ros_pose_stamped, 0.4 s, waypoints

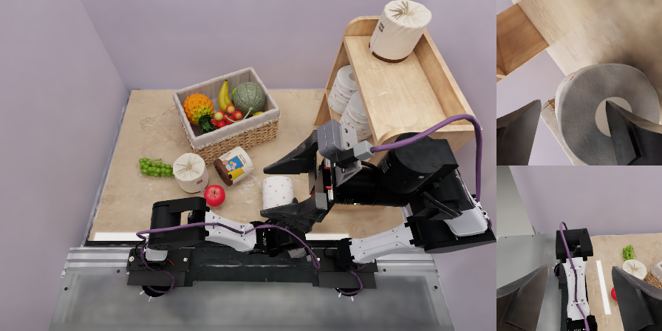R 17 -22 545, 6 100 -2, 100 -6 0, 70. L 158 -122 78, 67 -50 -55, -21 59 -78, 70. Camera -159 8 945, 48 0 -88, 0 -100 0
right_pose: {position: {x: 0.0170, y: -0.0225, z: 0.5447}, orientation: {x: -0.521, y: -0.487, z: -0.511, w: 0.481}}
right_gripper: {position: 0.0704}
left_pose: {position: {x: 0.1582, y: -0.1220, z: 0.0784}, orientation: {x: -0.249, y: 0.846, z: -0.379, w: 0.282}}
left_gripper: {position: 0.0695}

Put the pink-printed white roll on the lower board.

right_pose: {position: {x: 0.0168, y: -0.0225, z: 0.5447}, orientation: {x: -0.520, y: -0.487, z: -0.510, w: 0.481}}
right_gripper: {position: 0.0695}
left_pose: {position: {x: 0.1591, y: -0.1247, z: 0.0766}, orientation: {x: -0.247, y: 0.848, z: -0.380, w: 0.273}}
left_gripper: {position: 0.0696}
